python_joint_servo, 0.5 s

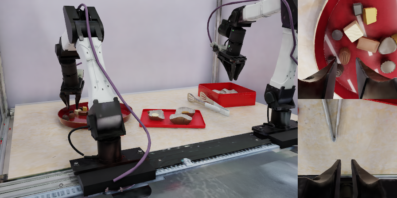R joints 1 80 70 -64 1 0, 262 -306 161, 26 1 -97, 0 -100 0, 17. L joints 3 123 96 -40 9 24, 477 328 50, 38 -12 -92, -36 -93 -2, 31. Camera -646 478 367, 89 -39 -26, -40 -92 0
right.servo_j([0.011, 1.399, 1.224, -1.115, 0.011, 0.005])
right.gripper.move(0.017)
left.servo_j([0.054, 2.150, 1.684, -0.700, 0.149, 0.410])
left.gripper.move(0.031)

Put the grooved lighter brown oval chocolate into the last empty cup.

left.servo_j([0.053, 2.202, 1.665, -0.653, 0.126, 0.418])
left.gripper.move(0.032)
